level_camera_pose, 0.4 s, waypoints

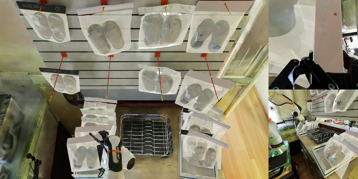R -216 1242 535, -61 46 65, -8 -84 53, 54. Camera 1504, 0 80 59, 100 0 0
R446811384439546565492416553054

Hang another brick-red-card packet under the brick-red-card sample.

R447770382433501574499400500014
